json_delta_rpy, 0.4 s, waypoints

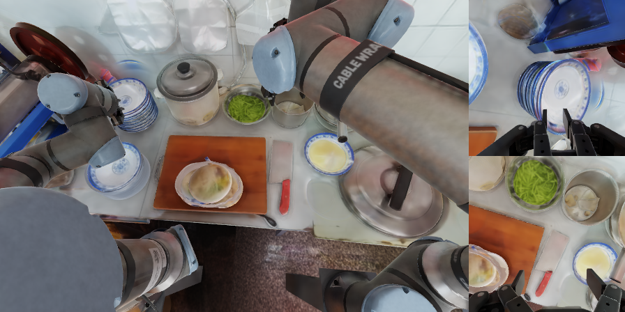R 490 -96 280, 0 0 -100, 34 -94 0, 88. L 509 439 210, 56 26 -78, 71 33 62, 26. Camera 73 0 744, 45 7 -89, 8 -100 -4

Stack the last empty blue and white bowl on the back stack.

{"right": {"position": {"x": 0.1, "y": 0.1, "z": -0.1}}, "left": {"position": {"x": -12.5, "y": -5.2, "z": 34.4}, "grip": 0.89}}
